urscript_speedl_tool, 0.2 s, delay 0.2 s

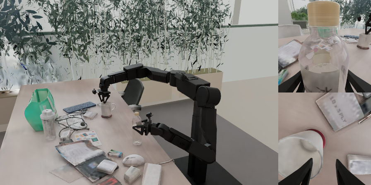R -294 770 1897, -12 99 -9, -63 0 78, 41. L -20 756 1444, -95 0 32, 32 0 95, 61. Base. Camera 887, 0 34 94, 100 0 0

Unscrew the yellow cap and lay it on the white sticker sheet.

speedl(in_tool([0.021, -0.168, -0.121, -0.01, -0.02, 0.14]), a=5) # right
rq_move(134) # right
speedl(in_tool([0.000, 0.000, 0.000, 0.00, 0.00, 0.00]), a=5) # left
rq_move(128) # left
set_base([0.000, 0.000, 0.00])
